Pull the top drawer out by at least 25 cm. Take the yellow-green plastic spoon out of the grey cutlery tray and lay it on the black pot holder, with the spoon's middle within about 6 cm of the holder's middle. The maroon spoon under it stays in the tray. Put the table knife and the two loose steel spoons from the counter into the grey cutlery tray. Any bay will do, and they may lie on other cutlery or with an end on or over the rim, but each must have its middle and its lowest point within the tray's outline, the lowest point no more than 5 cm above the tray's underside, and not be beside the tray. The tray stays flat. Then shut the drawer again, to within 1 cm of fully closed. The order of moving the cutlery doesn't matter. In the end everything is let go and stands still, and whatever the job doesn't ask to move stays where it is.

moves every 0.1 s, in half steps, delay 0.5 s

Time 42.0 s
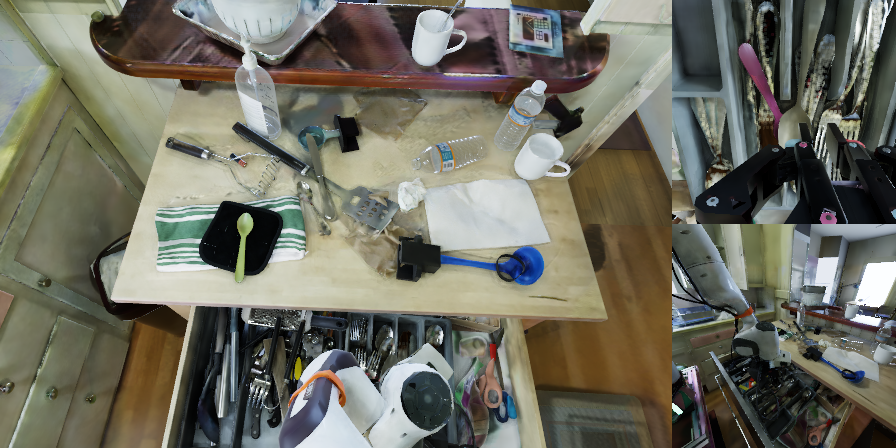C563 R532717269500599512400499509021e483570200

R462450669501484496506
R460488687500484497500
R462512700499484499500
R465526706499486499500
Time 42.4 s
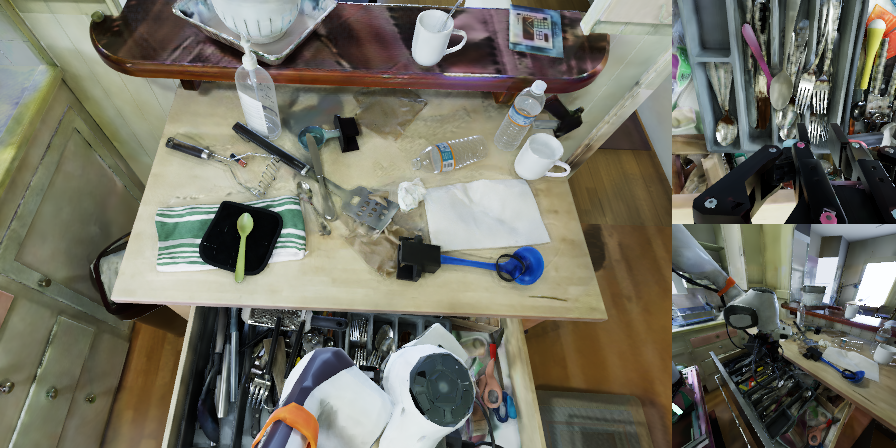C563 R527689274499599515400498507034e472564183

R466530713500486500500
R465530714500486500500
R465528714500486500500
R465526717501486499500
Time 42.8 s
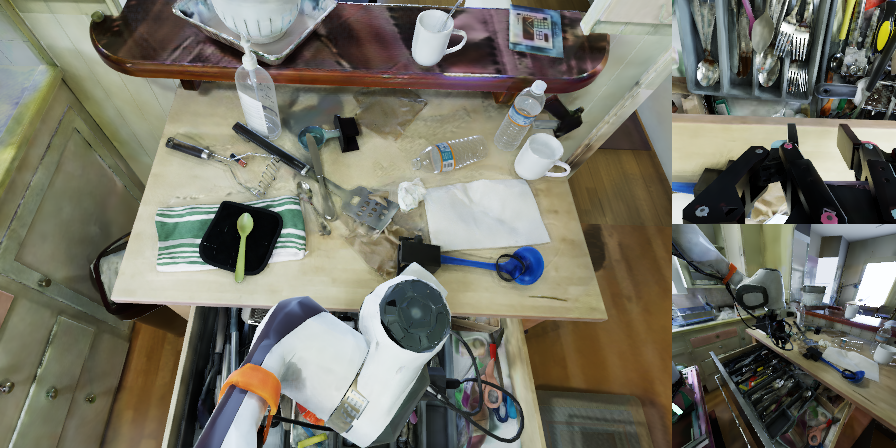C563 R518679296499598518400500498040e472565187

R465528717501486499500
R465532717501486499500
R465538714501486499500
R469552701500490497500
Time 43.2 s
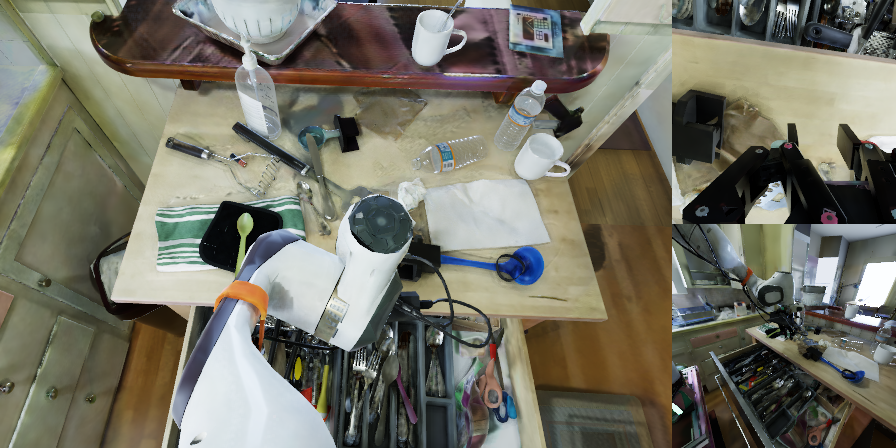C563 R510679322497598520401499489040e477570205

R473564689500494497500
R480572659
R485574636
R497562598
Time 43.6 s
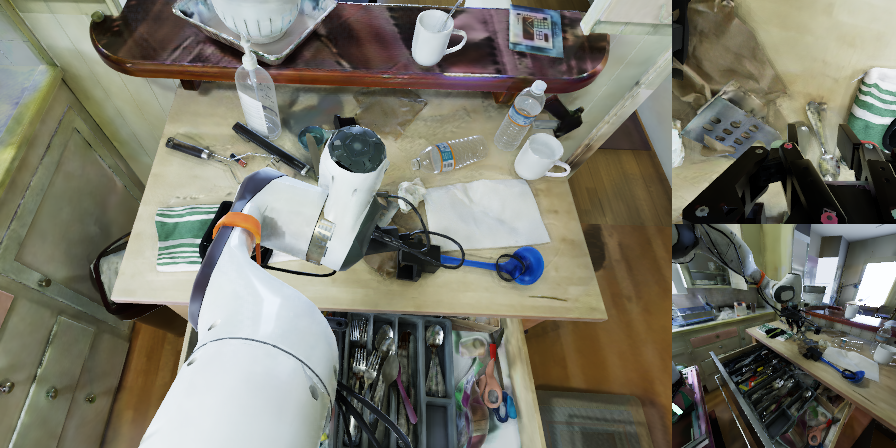C563 R502678349494597522402499480040e479580223

R507548568500504494500
R513536544500504494500
R513528530500504494500
R512526522499504496500
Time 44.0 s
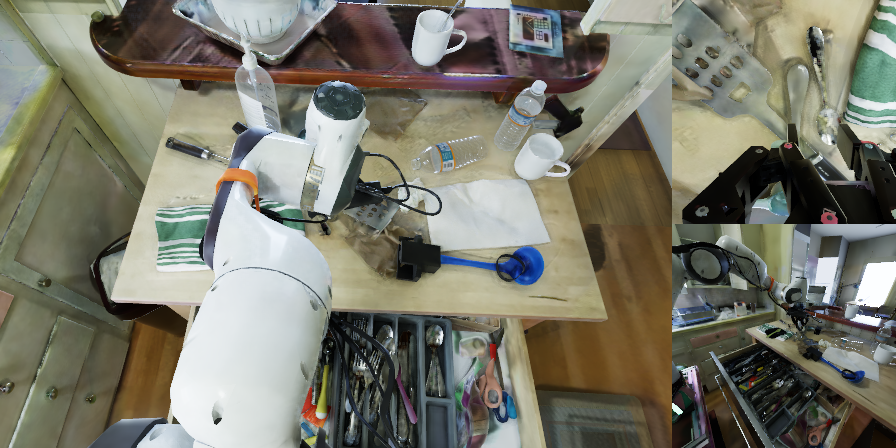C563 R496683369493597522403498476040e480594237

R512528520499504496500
R510528518
R506524517
R502512513
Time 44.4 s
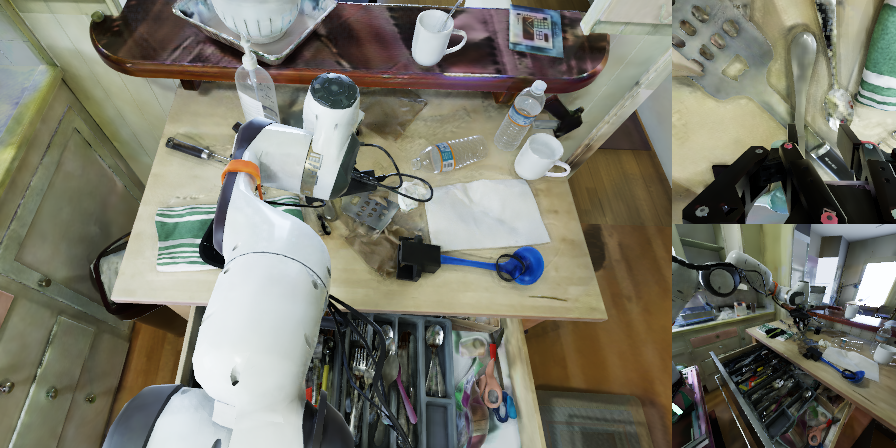C563 R495685375492597523403498476040e481602243

R499502507
R500494503
R499492499
R500494497
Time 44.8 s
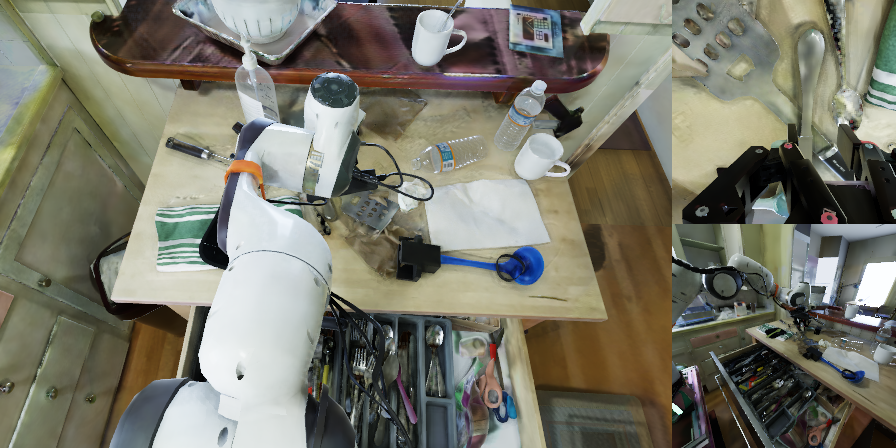C563 R496689376494598521403499478040e481605245

R500498494
R498500493
R498500493
R498500493
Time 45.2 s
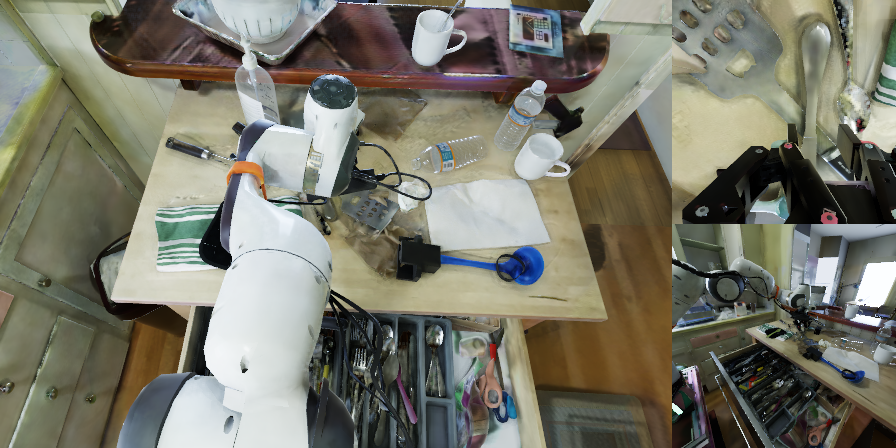C563 R496689378495597522402500478040e481607246

R498500493
R498500493
R498500493
R498498493
R500498494
R500496494
R500496497
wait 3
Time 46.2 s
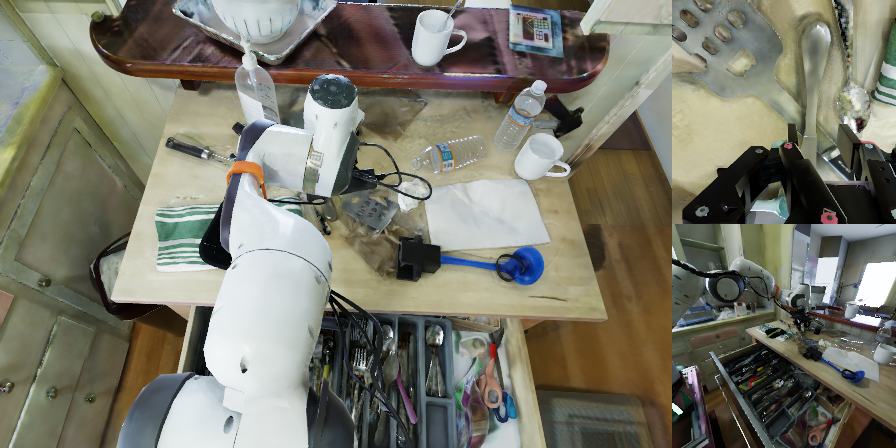C563 R496689378495597522402500478040e481607246

hold
hold
R500522514500498500488
R496544527501496499488
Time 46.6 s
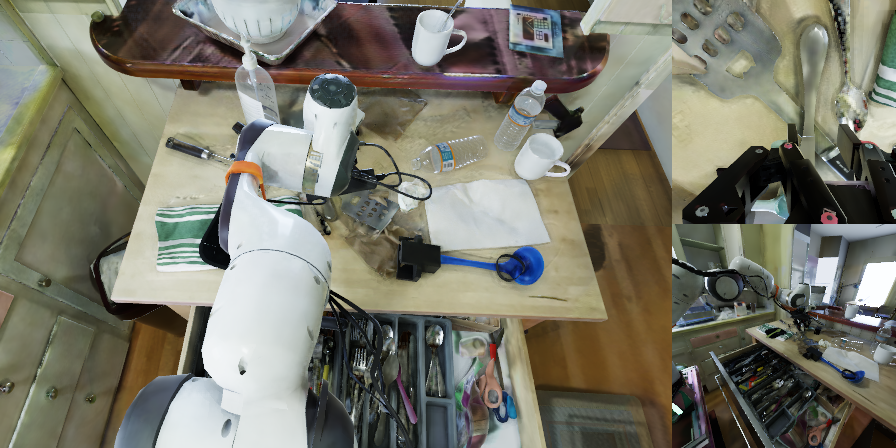C563 R496689377495597522403500478040e481606246

R496562527501496499491
R496574530
R500566531
R502556530
R503534528
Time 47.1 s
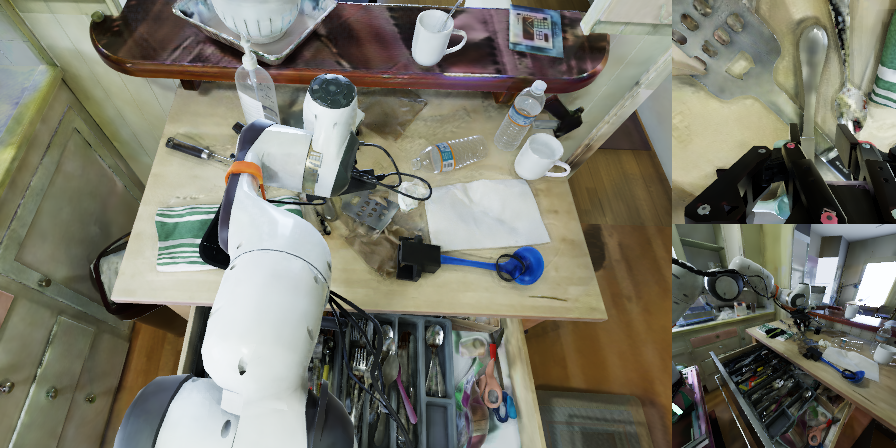C563 R496690377495598521403500478027e481607246

R503518528
R503508528
R503506528
R503506525504496499472
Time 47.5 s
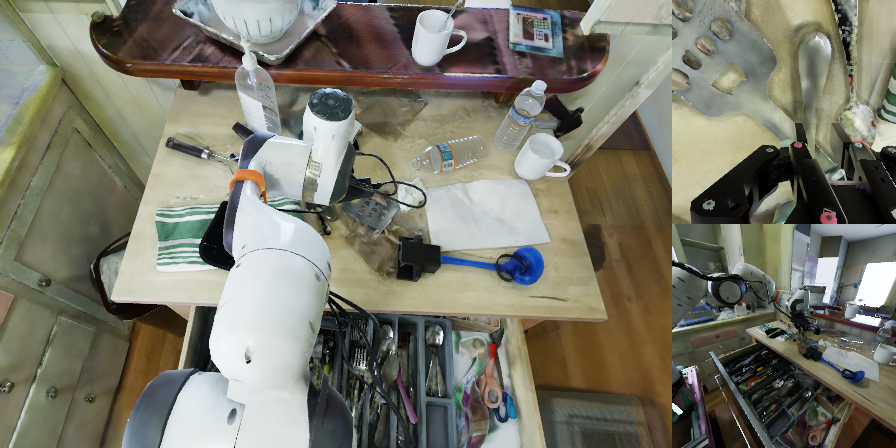C563 R495699377494598520403499478027e481609248

R502508524504496499472
R503508523504498499475
R503502520503498500486
R503502514501500499487
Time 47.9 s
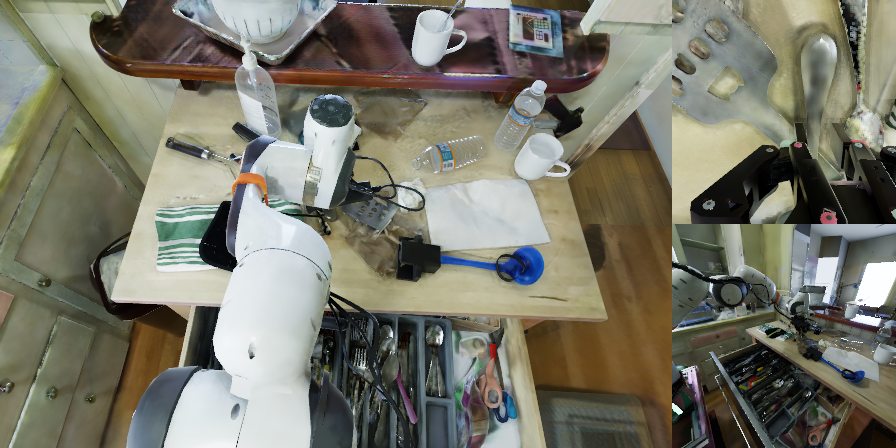C563 R495700377494598521403499478027e481611248

R503502508500500500487
R501502501500500500487
hold
R501502496
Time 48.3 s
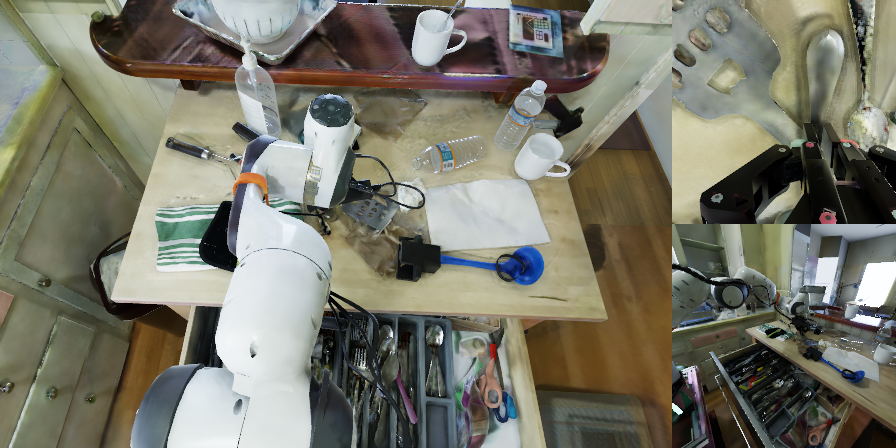C563 R495701380494597522403500476013e481613249

R501502496
R501502496
R500476494
R500450492
